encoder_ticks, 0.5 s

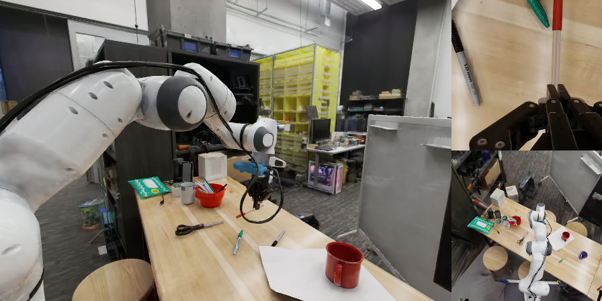R joints -9 45 4 -74 -2 110 11, 701 -69 80, -16 3 -99, 28 96 -1, 6. Camera -38 -409 460, 82 54 -19, 55 -84 0
1946,2558,2096,1212,2027,3300,2170,6

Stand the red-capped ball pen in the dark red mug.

1944,2554,2100,1221,2033,3284,2169,0
